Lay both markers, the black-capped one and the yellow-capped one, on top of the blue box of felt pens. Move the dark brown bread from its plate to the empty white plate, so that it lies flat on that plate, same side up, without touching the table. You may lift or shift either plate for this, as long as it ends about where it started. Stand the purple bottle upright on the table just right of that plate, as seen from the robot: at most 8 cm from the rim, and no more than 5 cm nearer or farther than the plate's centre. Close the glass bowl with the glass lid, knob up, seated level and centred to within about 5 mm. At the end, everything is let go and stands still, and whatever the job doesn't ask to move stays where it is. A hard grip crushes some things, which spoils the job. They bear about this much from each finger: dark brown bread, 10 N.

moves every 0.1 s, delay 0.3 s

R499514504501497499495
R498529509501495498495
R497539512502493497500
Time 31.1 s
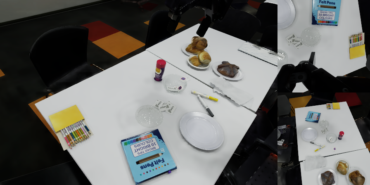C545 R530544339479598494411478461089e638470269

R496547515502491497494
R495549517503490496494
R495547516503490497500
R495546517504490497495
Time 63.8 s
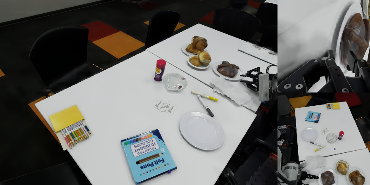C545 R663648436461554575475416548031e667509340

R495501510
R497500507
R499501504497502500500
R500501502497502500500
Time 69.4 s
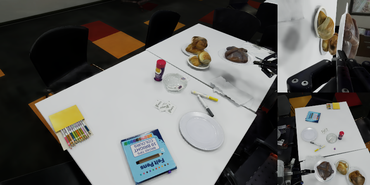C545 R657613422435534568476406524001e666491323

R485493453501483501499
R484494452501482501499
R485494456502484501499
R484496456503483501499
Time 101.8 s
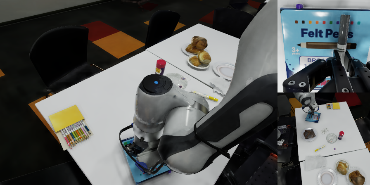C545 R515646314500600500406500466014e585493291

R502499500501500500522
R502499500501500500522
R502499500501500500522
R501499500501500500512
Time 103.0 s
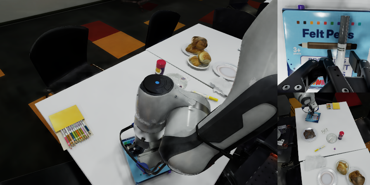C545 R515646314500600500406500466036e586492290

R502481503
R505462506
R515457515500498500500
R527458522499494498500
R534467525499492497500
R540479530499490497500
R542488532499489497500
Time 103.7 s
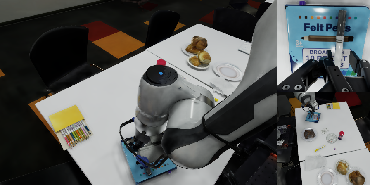C545 R516637317498600501406499466036e591488290

R540493530499489497500
R540495531499489498500
R538495532499489499500
R535495531499489499500
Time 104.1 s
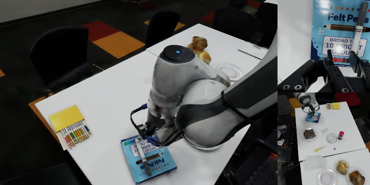C545 R526632326499600501409500459036e598483292

R535494533500489500500
R535494534500488500500
R533495532500489500500
R534495533500489501500
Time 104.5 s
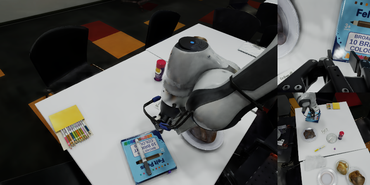C545 R536631334501600500412501452036e602481294

R534495534500488501500
R532495533500489501500
R533495534500489501500
R533495535500489501500
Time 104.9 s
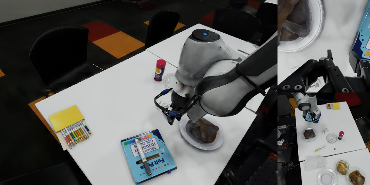C545 R545631343501600500417501445036e607480297

R531496533500489501500
R532496534500489501505
R533496534500489501505
R531496532500489501500
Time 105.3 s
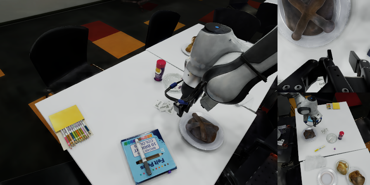C545 R557630354501600500423501437036e611479299

R532495533500489501500
R532495534500489501500
R530495533500490501500
R531495535500490501500
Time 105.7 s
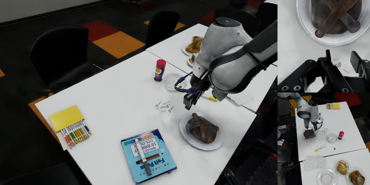C545 R567629363501600500429501430041e614479302

R531496537499489501500
R528496536499490501500
R529496538499490501500
R529497539499490501500
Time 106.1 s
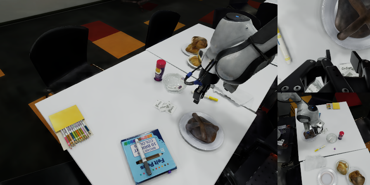C545 R577628372502600501435502424041e618478304

R528498537498490501500
R529500538498490500500
R528502537497491500500
R525504534497492500500
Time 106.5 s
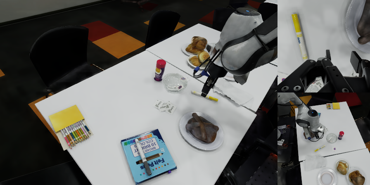C545 R587626381501600503442502419041e621478307

R518505529497493500500
R513509524497493500500
R509513519497493500500
R506514516496493500500
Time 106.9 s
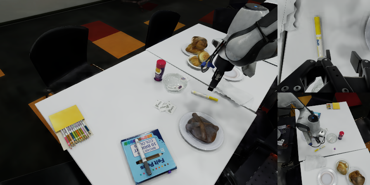C545 R596626390501600503447503415041e623479310

R505515515497494500500
R504513515497494501500
R503512514497495501500
R502512514498495501500
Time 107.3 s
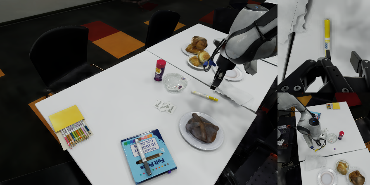C545 R599628392501600503451503413041e623481312

R501511514498495501500
R500511513498495502500
R499509512498496502500
R497507511499497502500
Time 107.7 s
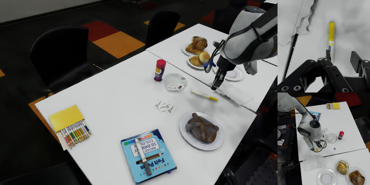C545 R601630394502600502455502411041e623482315

R496506510
R495505509
R495505509
R496505509
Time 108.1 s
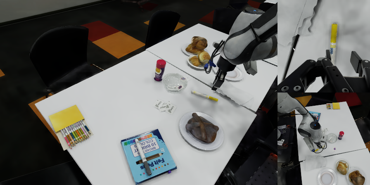C545 R602631395502600501457502410041e623483317

R497505509
R498504506
R499503503
hold
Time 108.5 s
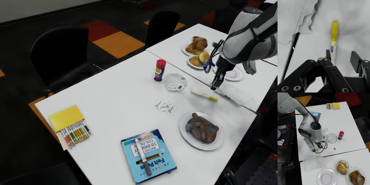C545 R601632396501600501458501409041e623484318

hold
R500498498
R500497498
R500497499
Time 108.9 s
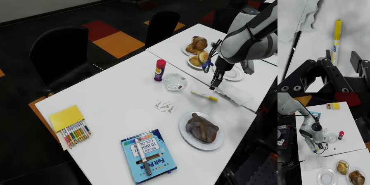C545 R601633398500600501458501409041e623485319

R501498499
R501498499
R501498498
R501498498
R501498498
R501498498
R501498498
R501498498
R501499498
R501499497
R501500497
R501500497
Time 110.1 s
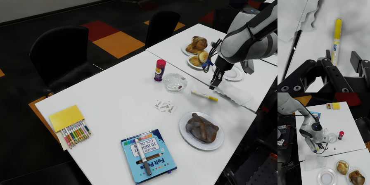C545 R601632398500600501458501409041e623485319

R501500498
hold
hold
hold
